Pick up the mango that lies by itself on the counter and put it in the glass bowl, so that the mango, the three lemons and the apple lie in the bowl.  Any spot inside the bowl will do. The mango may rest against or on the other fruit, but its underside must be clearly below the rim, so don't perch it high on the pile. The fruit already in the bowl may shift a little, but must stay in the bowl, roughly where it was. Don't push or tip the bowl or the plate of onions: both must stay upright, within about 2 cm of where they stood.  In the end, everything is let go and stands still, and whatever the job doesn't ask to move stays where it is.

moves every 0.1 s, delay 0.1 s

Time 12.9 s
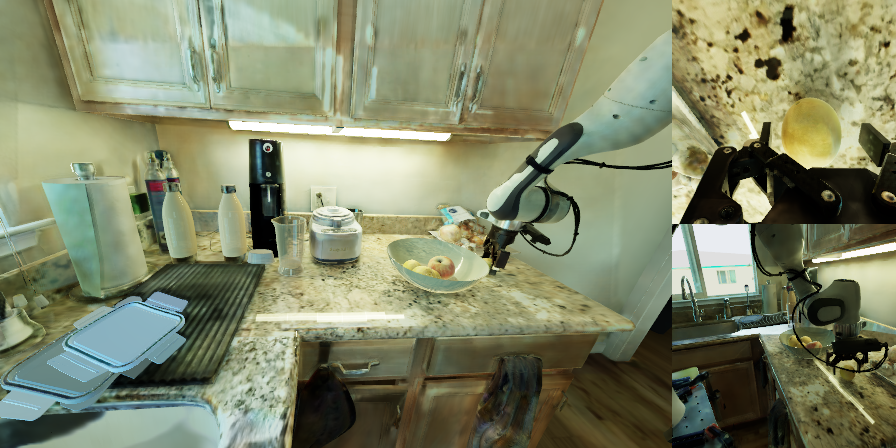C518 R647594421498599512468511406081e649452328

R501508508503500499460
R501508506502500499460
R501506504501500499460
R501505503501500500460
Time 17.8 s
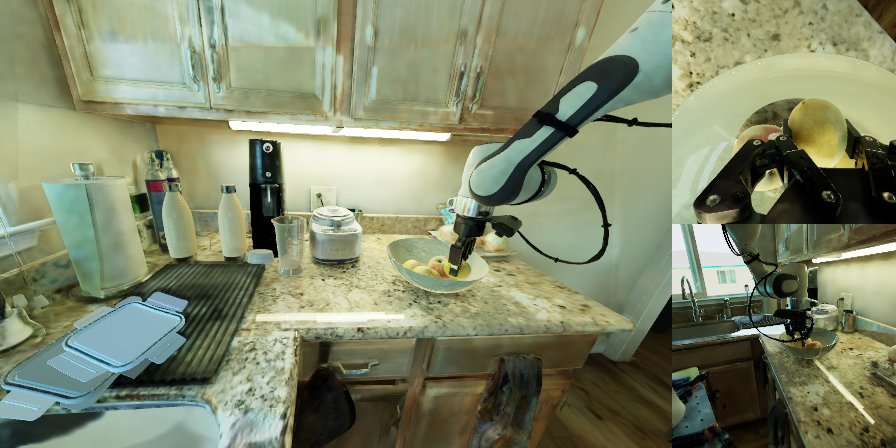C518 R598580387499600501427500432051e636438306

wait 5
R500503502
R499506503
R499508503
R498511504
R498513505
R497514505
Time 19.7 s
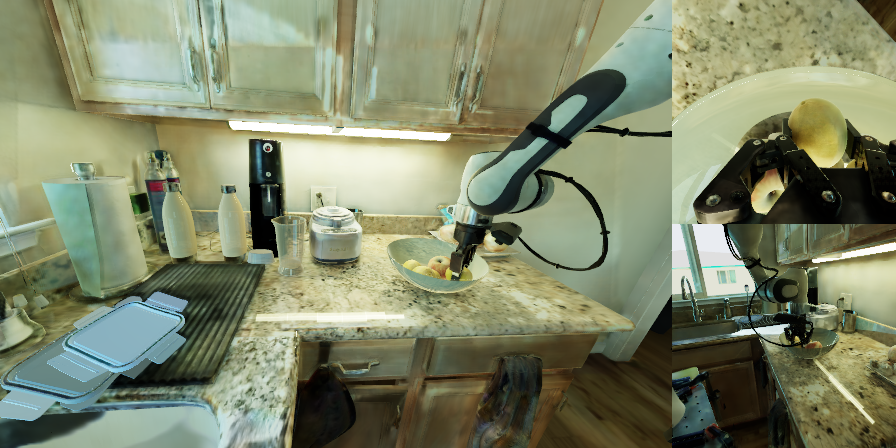C518 R599585386502600499427500432051e634441307

R492509509
R492507509
R492507508
R493507508
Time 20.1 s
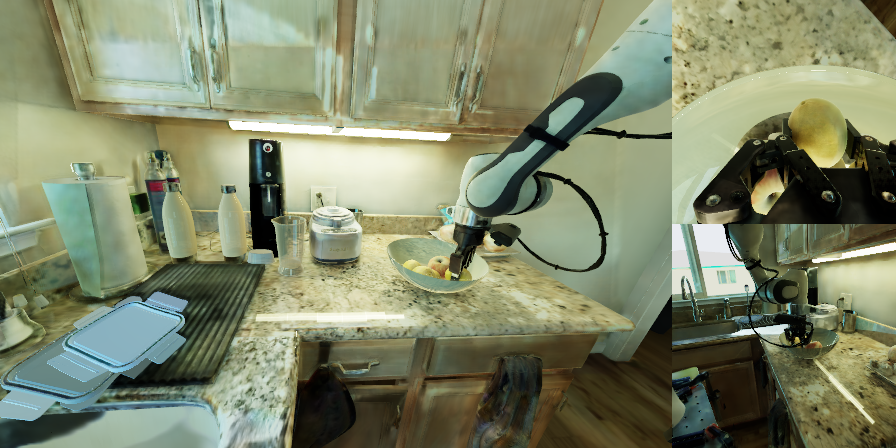C518 R599586386502600499427501432051e633441308

R494507507
R497506505
R500503504
R501500502
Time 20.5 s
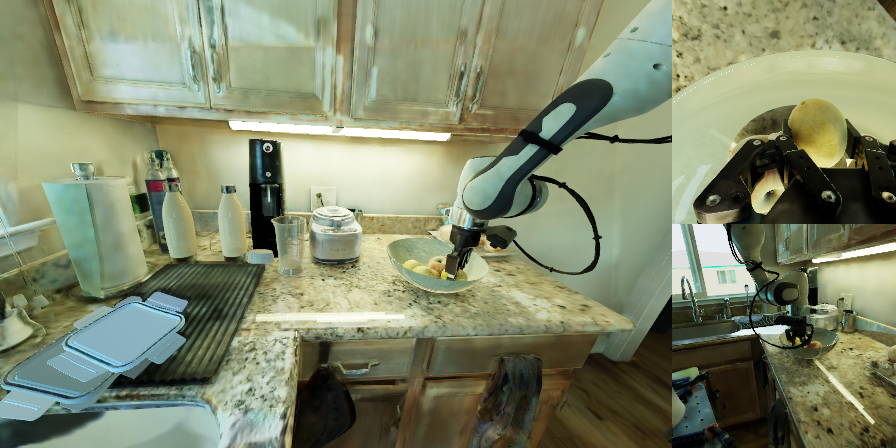C518 R597588388500600500427500432051e632443309

hold
R500498499
R499498498
R500498498
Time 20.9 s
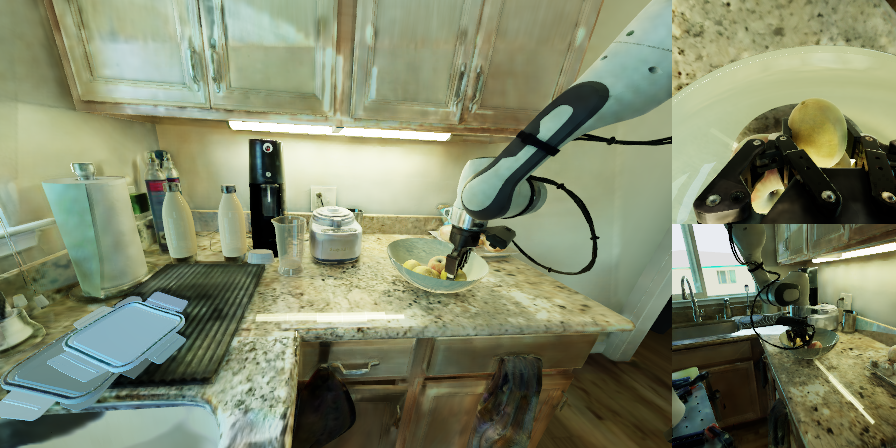C518 R597588388500600500427500432051e632443310

R500498498
R500498498
R500498498
R500498498
R500498498
R501498498
R501498498
R501499498
R501499498
R501500498
R501500498
R501500498500501499518
R501499498500501499518
R500498499500501499518
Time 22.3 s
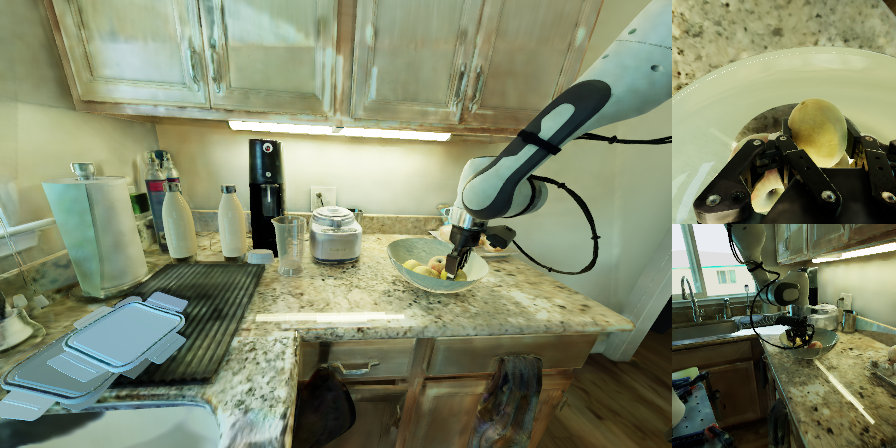C518 R597588388500600500427500432053e633443310

R500496499500501499512
R501490499
R502485499
R503469497
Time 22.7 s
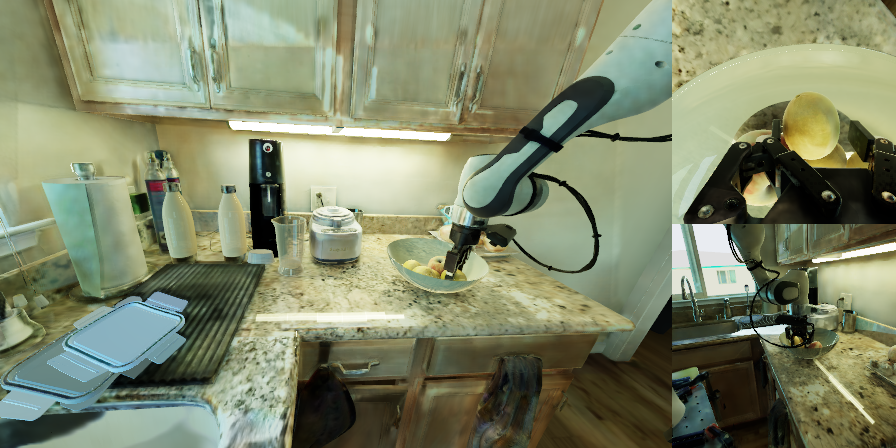C518 R596586388499600501427500432068e633441309

R504454496
R510445489500501498519
R515441482500501498520
R518454477500501497517
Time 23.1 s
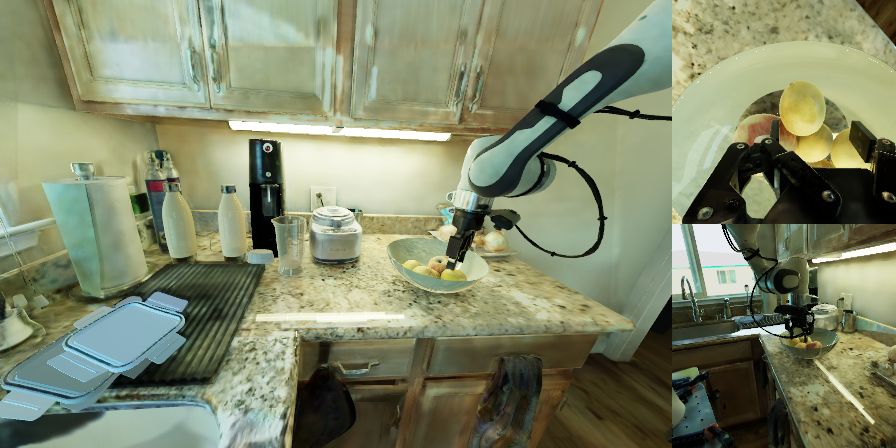C518 R596573388498600500427499431075e638436303

R519468477500501497508
R515485483500501497500
R511496490500502497500
R508502496500502496500
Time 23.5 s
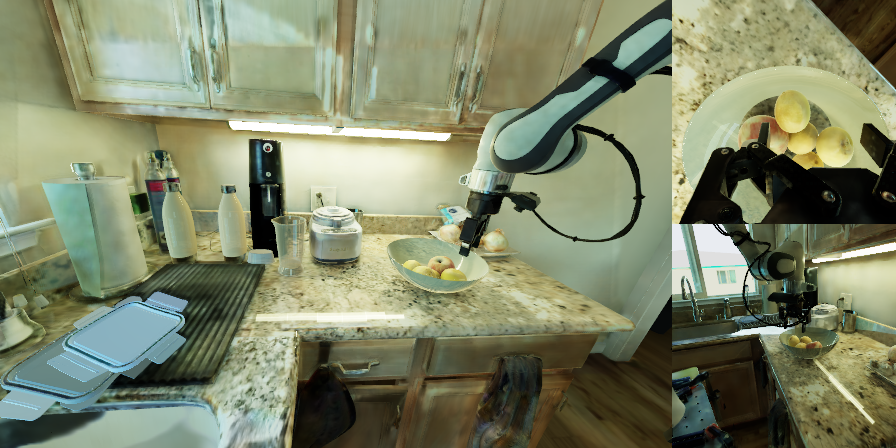C518 R599563382497600500428498431088e645430295

R506503500500501496500
R505503502500501496500
R505502503501501496500
R504502504501501497500
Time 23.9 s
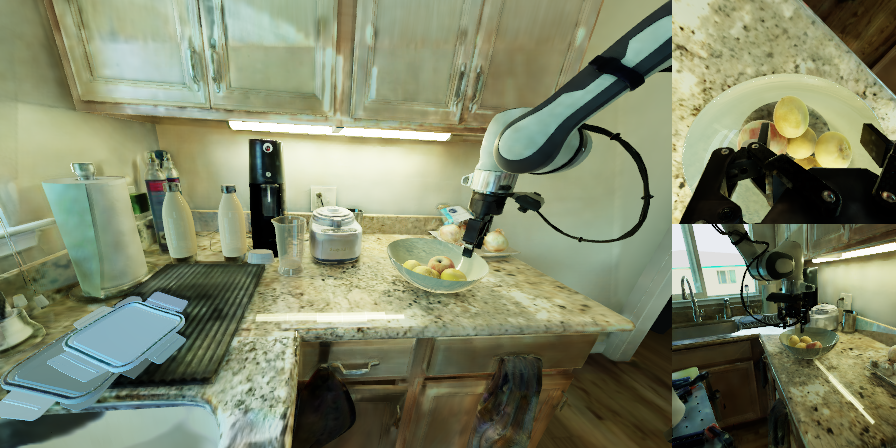C518 R600563380498600500427499431088e646429294

R502502503
R501502502
R500502502
R499502502
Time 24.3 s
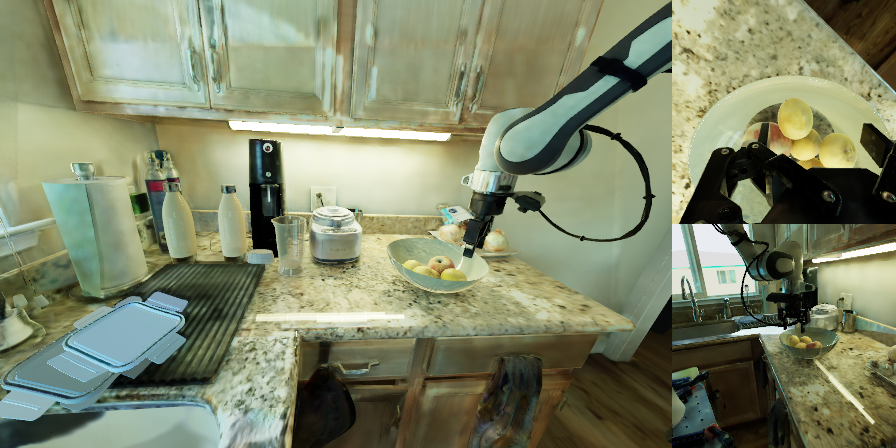C518 R601563381500600501427500432088e646429294

R499501502
R499501502
R499500502
R499499502
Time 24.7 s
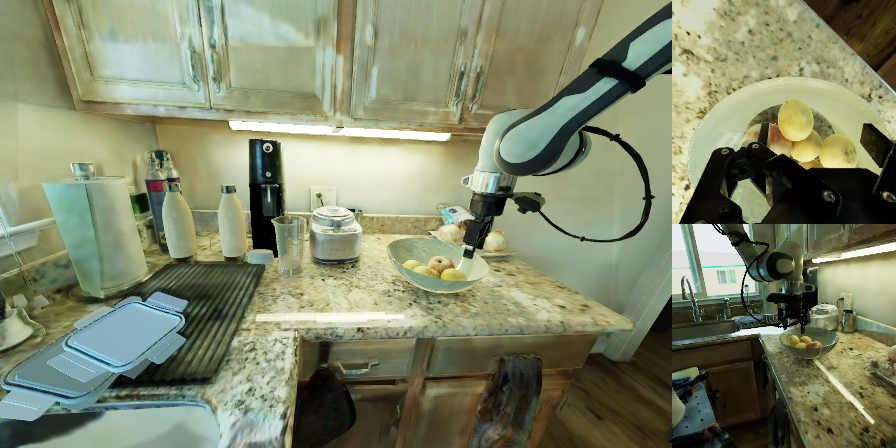C518 R601563381500600500427501432088e645429294

R499499502
hold
hold
hold
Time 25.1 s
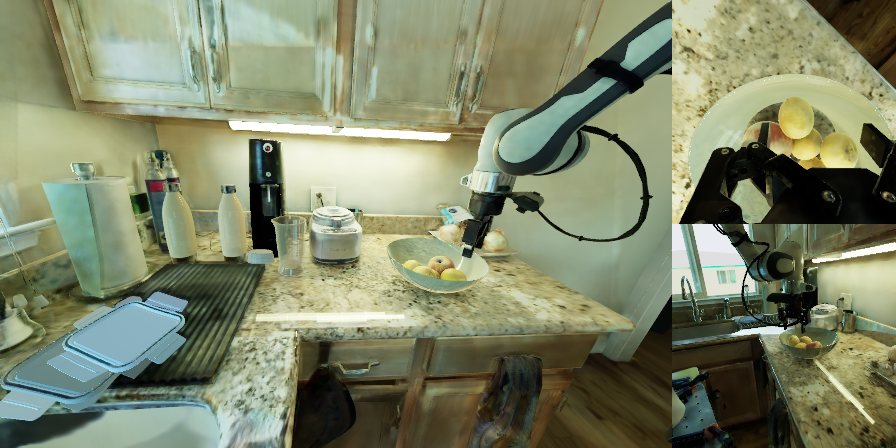C518 R601563381500600501427501432088e645430295

hold
hold
hold
hold
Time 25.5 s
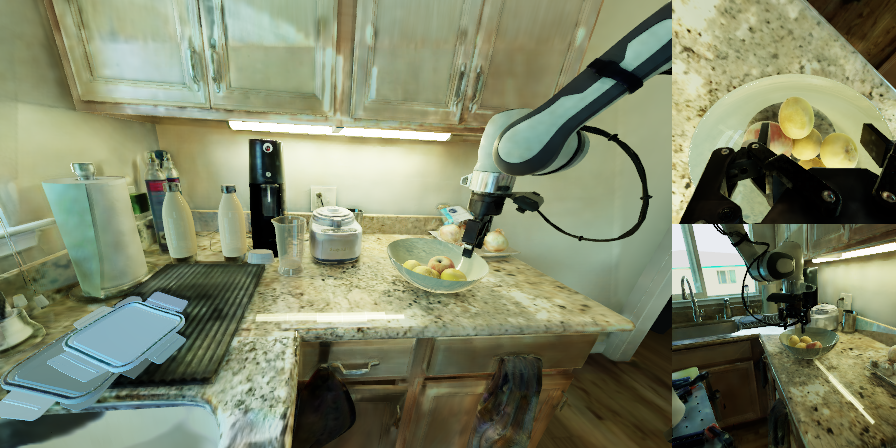C518 R601563381500600501427501432088e645430295

hold
hold
hold
hold
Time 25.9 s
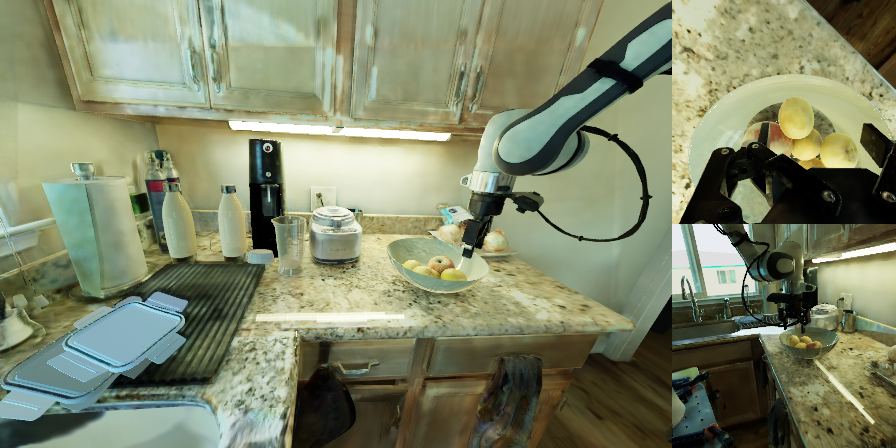C518 R601563381500600501427501432088e645430295

hold
hold
hold
hold
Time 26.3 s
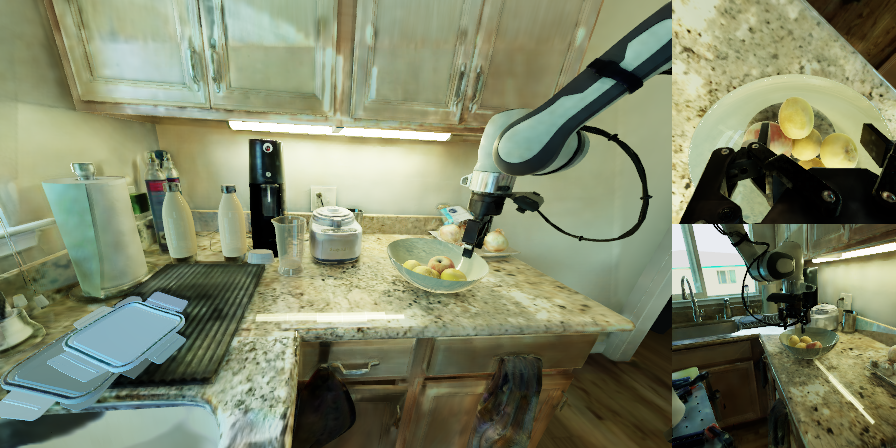C518 R601563381500600501427501432088e645430295

done
